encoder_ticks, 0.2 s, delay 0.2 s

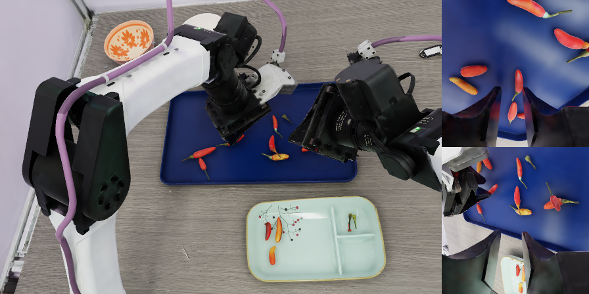R joints 39 100 59 0 -4 54, 326 18 94, 53 54 -65, -2 -76 -65, 27. L joints -22 122 92 -52 5 36, 377 157 26, 8 -14 -99, -85 -52 0, 28. Camera 0 0 704, 44 22 -87, 10 -97 -20
2492,3180,2716,2046,1997,2665,27,1797,3438,3092,1453,2110,2458,28

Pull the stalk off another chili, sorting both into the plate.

2492,3180,2716,2046,1997,2665,28,1789,3439,3073,1474,2113,2445,29
